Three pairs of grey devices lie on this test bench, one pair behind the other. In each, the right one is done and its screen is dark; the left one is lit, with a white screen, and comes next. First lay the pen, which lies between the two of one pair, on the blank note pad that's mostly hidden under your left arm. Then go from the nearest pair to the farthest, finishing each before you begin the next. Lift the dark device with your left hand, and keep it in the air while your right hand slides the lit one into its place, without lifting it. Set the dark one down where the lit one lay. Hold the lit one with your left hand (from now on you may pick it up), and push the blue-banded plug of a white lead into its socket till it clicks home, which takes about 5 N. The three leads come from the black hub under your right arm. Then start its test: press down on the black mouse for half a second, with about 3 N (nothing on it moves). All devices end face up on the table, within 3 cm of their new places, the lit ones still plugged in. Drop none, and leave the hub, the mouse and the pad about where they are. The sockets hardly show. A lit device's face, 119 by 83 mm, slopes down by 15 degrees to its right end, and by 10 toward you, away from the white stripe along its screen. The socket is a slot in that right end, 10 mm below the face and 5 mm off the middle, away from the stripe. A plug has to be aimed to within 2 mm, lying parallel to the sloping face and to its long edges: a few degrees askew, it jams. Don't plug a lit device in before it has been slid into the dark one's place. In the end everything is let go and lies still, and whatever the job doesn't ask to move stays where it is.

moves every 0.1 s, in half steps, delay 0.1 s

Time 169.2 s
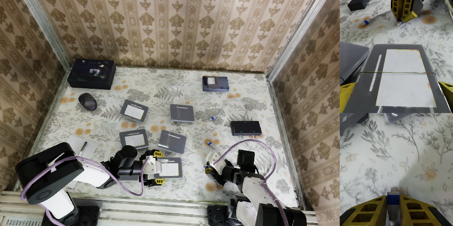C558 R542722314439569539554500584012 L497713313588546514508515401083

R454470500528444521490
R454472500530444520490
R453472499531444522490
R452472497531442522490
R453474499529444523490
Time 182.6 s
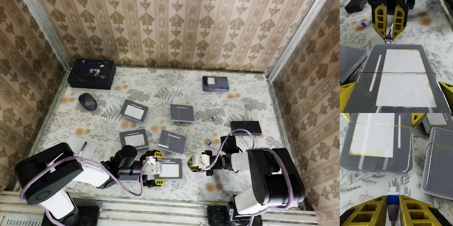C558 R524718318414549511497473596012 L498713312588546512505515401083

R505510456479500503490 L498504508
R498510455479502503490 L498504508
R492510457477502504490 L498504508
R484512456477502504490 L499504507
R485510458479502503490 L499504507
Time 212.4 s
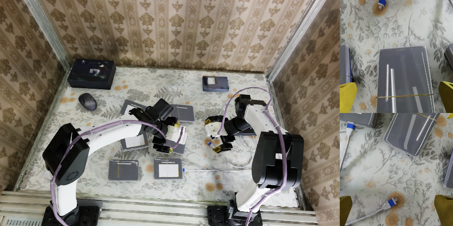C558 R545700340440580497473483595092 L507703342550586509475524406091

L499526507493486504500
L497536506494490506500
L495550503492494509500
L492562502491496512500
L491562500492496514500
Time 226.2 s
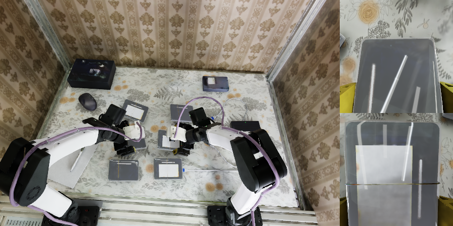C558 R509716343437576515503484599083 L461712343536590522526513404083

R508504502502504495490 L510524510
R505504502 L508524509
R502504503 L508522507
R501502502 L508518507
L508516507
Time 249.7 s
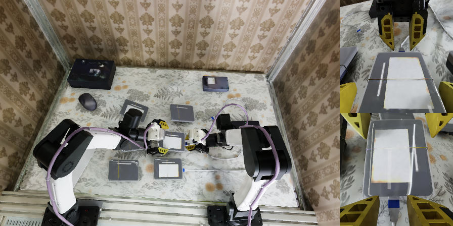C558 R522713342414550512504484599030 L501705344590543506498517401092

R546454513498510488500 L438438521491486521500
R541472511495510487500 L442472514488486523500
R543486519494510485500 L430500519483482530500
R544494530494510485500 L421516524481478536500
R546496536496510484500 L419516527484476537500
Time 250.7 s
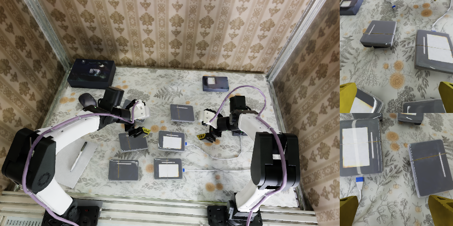C558 R536701355426563523515482597090 L477693360572565524519514403092

R551520542491510484500 L413518528487478535500
R552520544491510484500 L409520530486476536500
R552520544491510484500 L404528529484476537500
R550520541489510485500 L411534525481478536500
R551522542489510485500 L406542525479476537500
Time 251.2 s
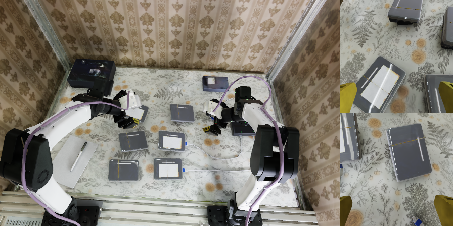C558 R544699366433569527520481596092 L462689370557575535532519407092

R554522543488512484500 L405548523478476538500
R553524541489512485500 L408546520478476538500
R552524540489512485500 L404542522478476538460
R552524540489512485500 L402540521478476538460
R551526538488512486500 L405540519478476535460
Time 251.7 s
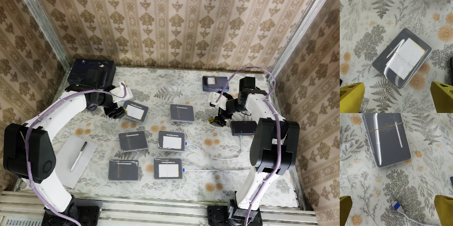C558 R551697375442575531524480595092 L448690378537584539543522412053

R544526530487512489500 L402540518477476536460
R539530520488510491500 L400540517478474538460
R532532512487508493500 L406538516477476536476
R525532509489508497500 L402540514477476536494
R522532506490506499500 L399542516476476534500
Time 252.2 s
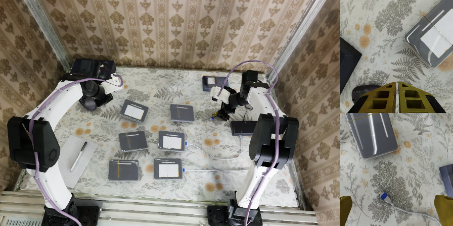C558 R555696379447579531526480594092 L433690387517590541552527419000

R520530503490506499500 L401542512476476532500
R518530504491506500500 L399548513476482527500
R518530504493504499500 L401552512478486522500
R518530504493504499500 L402554514479490519500
R515526503495504498500 L404562513478494514500
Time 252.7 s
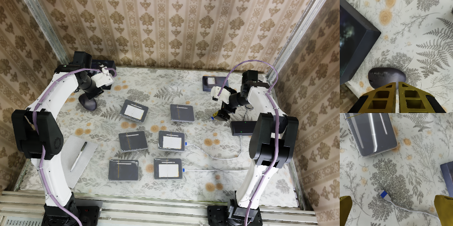C558 R556698379447580530527482595092 L416693396502592539558531425000

R508514502 L411568513481498511500
R502502503 L417572512480502509500
L432582506482504508500
L451584502483504507500
L464582497484504504500
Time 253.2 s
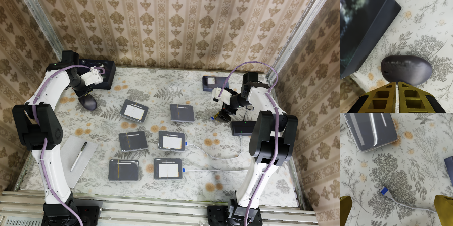C558 R557700379448580529528484595092 L402701401498593536559531425000

L474570499488504502500
L481570495489502501500
L486566492489502501500
L491568489489502501500
L494570485487502501500
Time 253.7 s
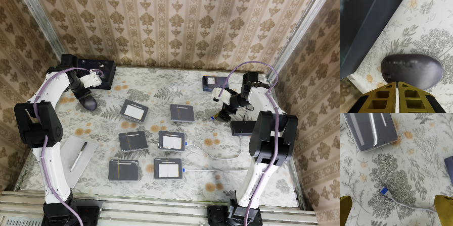C558 R557700379448580529528484595092 L399705403497593537558532425000

L495572482487502501500
L495572480487502501500
L497570479485502502500
L498564480487502501500
L499558482487502501500
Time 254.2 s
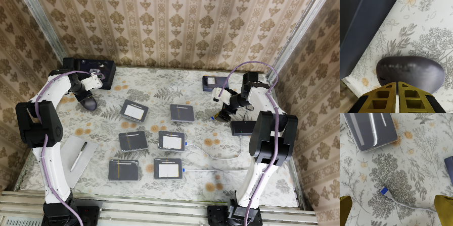C558 R557700379448580529528484595092 L399709403497593537558532425000

L499558478487502501500
L499554478484502500500
L499552478484502500500
L500548479485502502500
L498548480485502502500
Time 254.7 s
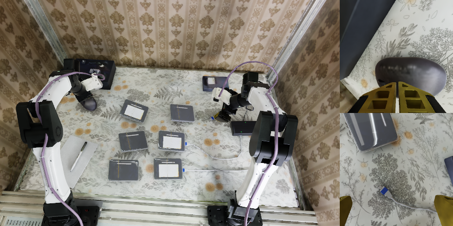C558 R557700379448580529528484595092 L399711403497593537558532425000

L498544480487502501500
L499530482488500500500
L498518485491500500500
L498518485493500499500
L498518485491500500500
L498518485491500500500
L498518485491500500500
L498518485491500500500
L498518485491500500500
L498518485491500500500
L498518485491500500500
L498518485491500500500
L498496485491500500500
L498474485493500499500
L505436484494502497500
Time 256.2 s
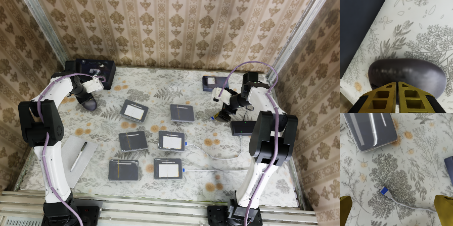C558 R557700379448580529528484595092 L399714402497594534557530423000

L511402487497504495500
L535380485500512488500
L561376477501518481500
L584400466501522477540
L603416463503524473540
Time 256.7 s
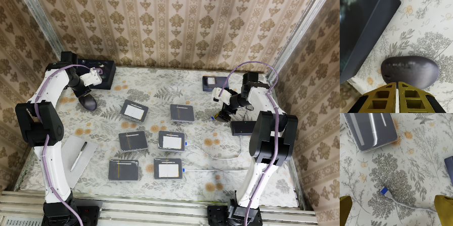C558 R557700379448580529528484595092 L403701403503594534555527421014

L608428464506524474540
L610442463506522474540
L606454468507520475540
L604460473509518475527
L580456487512512480511
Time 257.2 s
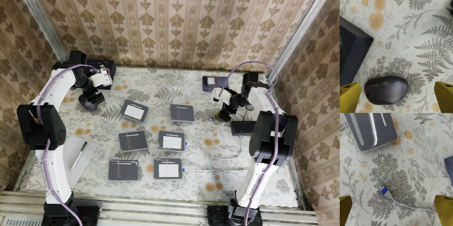C558 R557700379448580529528484595092 L422699396519593530546519413088

L580450492515512478500
L586446493517510477500
L599448488518512474500
L583446492515510478500
L586446493516510475500
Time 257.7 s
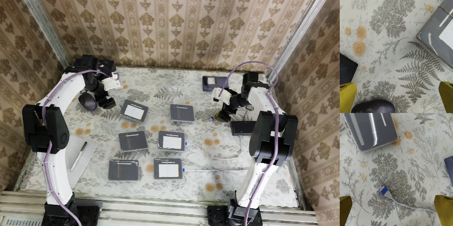C558 R557700379448580529528484595092 L437700394530590530539517409092

L587446495515510473500
L597448489514512472500
L582446491514508476500
L586444490513510474500
L588442489515510473500
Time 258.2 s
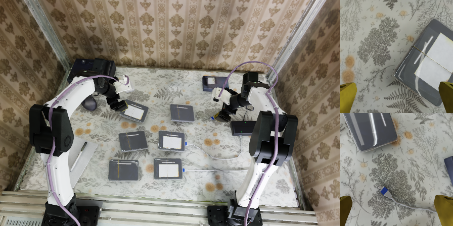C558 R557700379448580529528484595093 L451700392540587530533516407092

L597442489516512471500
L581446489513510474500
L584444490513510474500
L587442492514510472500
L599446488513514470500
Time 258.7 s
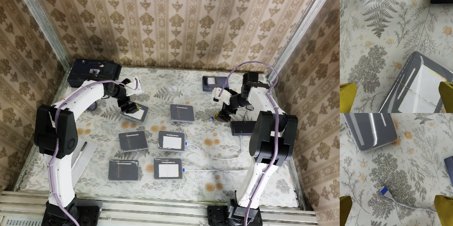C558 R557700379448580529528484595093 L465700390550581529528517406092

L583448488510512474500
L584450487510512474500
L587458488509512475500
L597464485508514473500
L582468486507512475500
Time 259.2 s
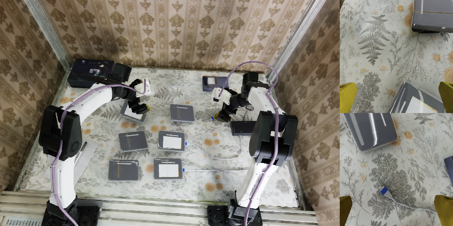C558 R557700379448580529528484595093 L480697388561574529522519404092

L584476487504512475500
L587486488501512474500
L598492486501516474500
L582492486501514477500
L586484486502514476500
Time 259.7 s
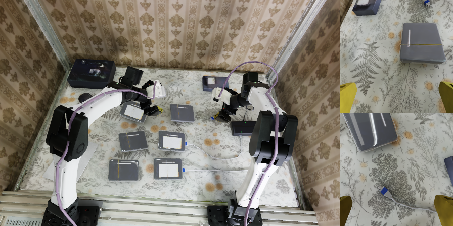C558 R557700379448580529528484595093 L493697385569568525516520403092

L589472491506514474500
L597472493508514473500
L582472495505512476500
L573480496504510479500
L563482501505506481500
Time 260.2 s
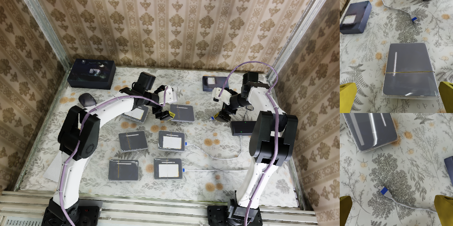C558 R557700379448580529528484595093 L507700382576562520510520402092

L561486502505506481500
L557488500504506482500
L552482498505506484500
L544474501503504485500
L537472504504504486500
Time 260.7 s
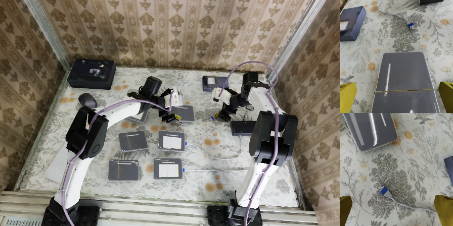C558 R557700379448580529528484595093 L515704381579559519508520402092

L534474504504502486500
L533482502502502487500
L532486500503502489500
L531490498501502490500
L528488500501502490500
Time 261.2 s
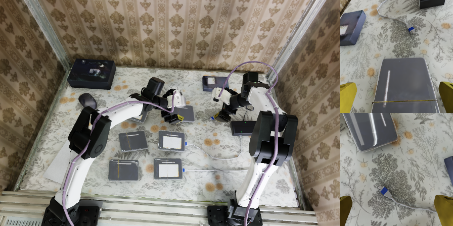C558 R557700379448580529528484595093 L517705381580557519508521403092

L522482502501502490500
L520478503501500490500
L518476504502500492500
L518476504502502492500
L517476502502502492500
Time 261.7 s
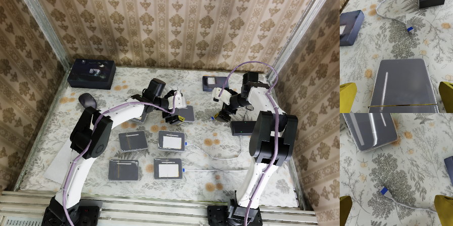C558 R557700379448580529528484595093 L518706381580557519508521402092

L517478502502502492500
L513484499501502493500
L509488500
L504494500
hold
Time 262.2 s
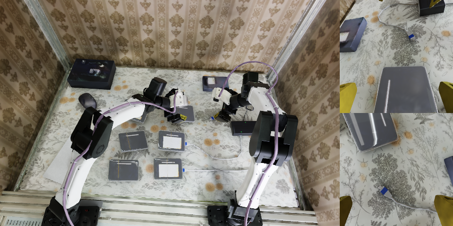C558 R557700379448580529528484595093 L520703382582553519508521403092

hold
L497504499
L497504499
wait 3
L497516499497500504500
L496530500496498505500
L495544498494498506500
L495548498492498507500
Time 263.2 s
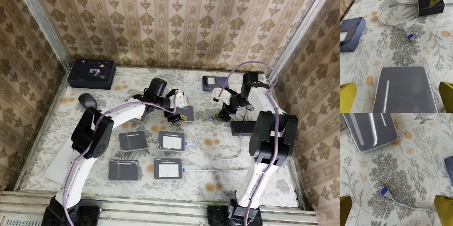C558 R557700379448580529528484595093 L520706381582554518508520402092

L495542498494498506500
L495536498494498506500
L495530498496498505500
L495526498496498505500
L495526498
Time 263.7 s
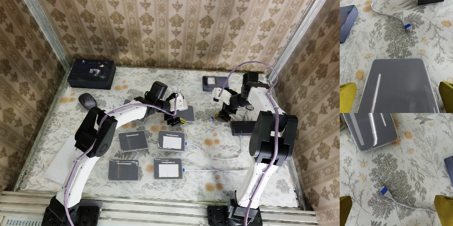C558 R557700379448580529528484595093 L520712381581557516508516402092

L495524498
L497524502
L497526504497496504500
L497522502
L495516503
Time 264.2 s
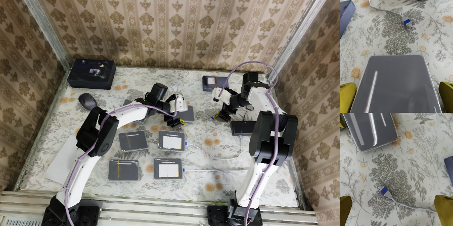C558 R557700379448580529528484595093 L520715381580558515508515401092

L497506504
L497504504
L497504504
L497504504
L497504504
L497504504
L497504504
L497504504
L497504502
hold
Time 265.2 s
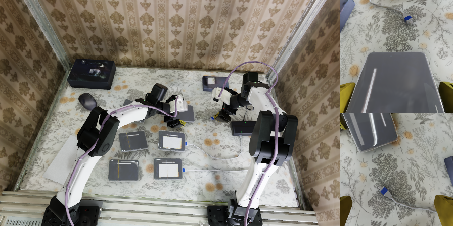C558 R557700379448580529528484595093 L520716381580558516509515402092

hold
hold
L499502498500500500460
L499502498500500500460
L499502498499500498460
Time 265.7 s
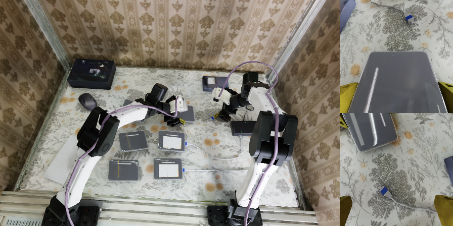C558 R557700379448580529528484595093 L520716381580558517509516402083

L499502498497500499460
L499502498497500499460
L499478498
L500454500
L496426500
L494396501
L494386501
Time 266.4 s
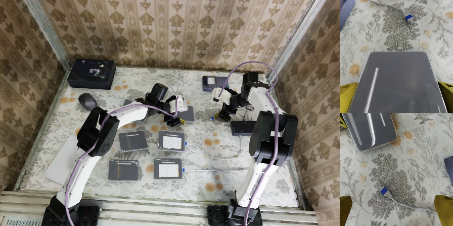C558 R557700379448580529528484595093 L519716381579560516509514401083

R477498499 L477368504504502495490
R454496500501500502500 L460350506509502492490
R459498500 L465352511513502490490
R457498497 L464354513516504488490
R447494495 L450372505515506489490
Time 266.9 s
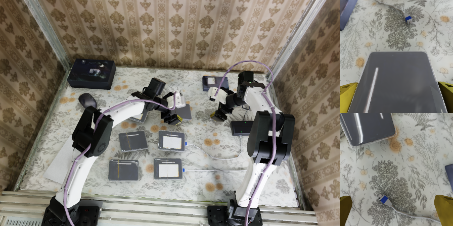C558 R552700380447580529527484595093 L514707382576563515512510401083

R428492495501504502500 L433386499513508490490
R409488494 L416388494512510489490
R434482496505504502500 L434398493512510489490
R439470502510506501500 L437402490512512489490
R437466506510506501500 L436410483512514489490
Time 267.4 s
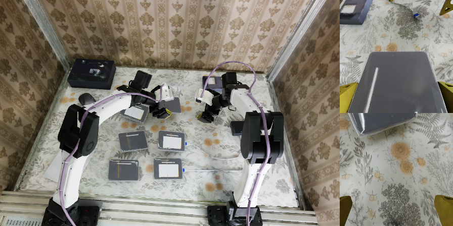C558 R537703380446580526526486596093 L500700385576563518514511402083

R425464505510506501500 L423414477510516490490
R435466502510504501500 L439414481510514490490
R435466502510506501500 L434416484512514489490
R435466507510508501500 L434422480512518489490
R423466506510508501500 L421428473509520488490
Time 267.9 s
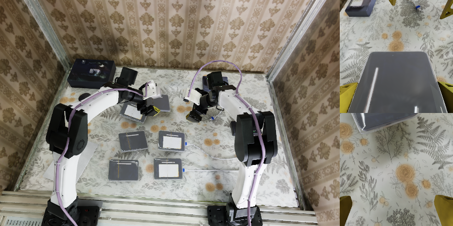C558 R524702380446579527527486595093 L487698385576563517513511401083

R436466504510506501500 L439430477509516488490
R436464508513506502500 L435432474509516488490
R434464517513508502500 L436434472509518488490
R421462519514508504500 L425434469509520488490
R432464518514506504500 L440434472509518488490
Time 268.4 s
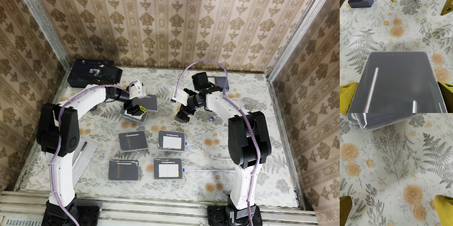C558 R509700379445579529527484595093 L472699385577563514510510401083

R430474519511506503500 L437434474509518488490
R433484519508508502500 L438432471509520488490
R418486521508508502500 L429432471508520486490
R433488515508506502500 L444430479510516485490
R433490515508506502500 L443438480508516486490
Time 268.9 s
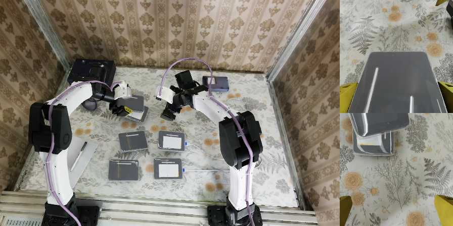C558 R494697379444577530526482595093 L456698385577563513507512401083

R432490518508508502500 L443446477506518485490
R416488522508508502500 L432450476503518485490
R431490516508506502500 L446460478500514484490
R431496511505506502500 L442474471497514486490
R437502515505506502500 L449474467496516484490
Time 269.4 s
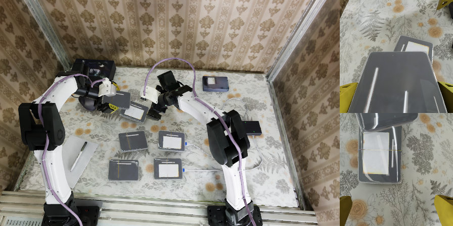C558 R481697380443576531527481595093 L443696386577563513504516401083

R435504518505508502500 L449468471497516483490
R441506510504506500500 L458464473497512483490
R451508507504506500500 L472462470495510482490
R462506510504506500500 L488460470495508482490
R467508511504506500500 L498458471495508482490
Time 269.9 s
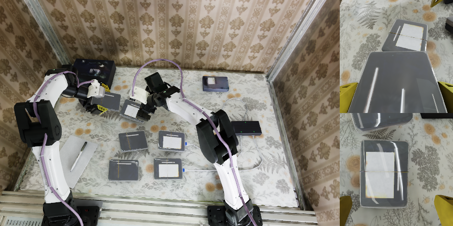C558 R470699380443576532527480594093 L432698386577563510499517401083

R471506509504506500500 L497458474495506482490
R473504508504506500500 L496460477495504482490
R474502508505504502500 L496460477494504481490
R480498509505504502500 L499462478492502482490
R482500508505504502500 L504460479492502482490
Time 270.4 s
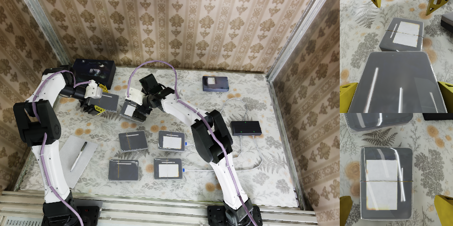C558 R466702380444576532528481594093 L430698385577563508496517402083

R478500510505504502500 L509458479494502481490
R476500511505504502500 L510458481495502482490
R480500509505504502500 L510458481495502482490
R486498508505504502500 L510458481495500482490
R491496508505504502500 L510462481493500483490
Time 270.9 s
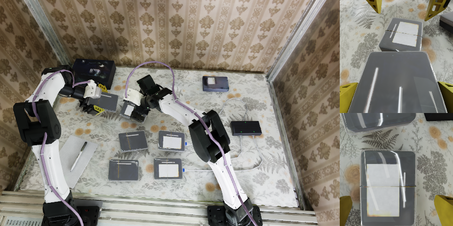C558 R464703381444576532528481594093 L430696385578562508496518402083

R491494508505504502500 L507472480492500486490
R491494508505502502500 L508476482492500491490
R491494508505502502500 L507484487494500494490
R491494508505502502500 L504490491
R492494507 L503492496
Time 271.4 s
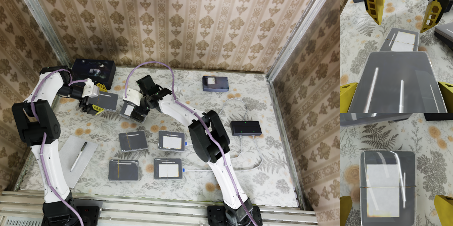C558 R464703381445576533529480594093 L431694383582557505497514401083

R494496506 L501494497
R498496505 L500494500
L500494500
L500494500
L500494500
